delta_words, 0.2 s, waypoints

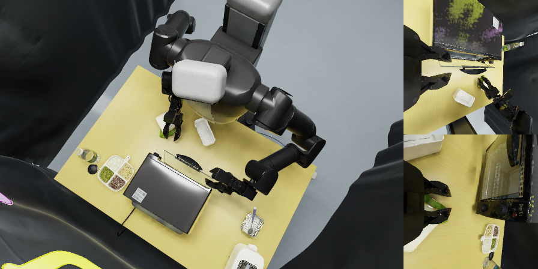R -170 1421 349, -20 74 -64, -95 0 30, 36. L 35 1263 130, -56 77 32, 50 0 87, 32. Camera 1455, 0 97 25, 100 0 0

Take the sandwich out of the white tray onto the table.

R right 1 down 7 away 18 tipaway 1 cw 4 tipright 1 open 1 L right 0 open 1
